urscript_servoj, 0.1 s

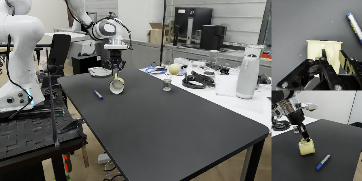R joints 60 37 -44 -118 17 129 -54, 504 105 118, -20 -30 -93, -86 50 2, 30. Camera 20 -1013 492, 46 81 -37, 87 -49 -1
servoj([1.0516, 0.6507, -0.7721, -2.0631, 0.2932, 2.2461, -0.9447])
rq_move(168)

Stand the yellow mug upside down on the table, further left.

servoj([1.0489, 0.8287, -0.7701, -1.8511, 0.1975, 2.0129, -0.8358])
rq_move(169)
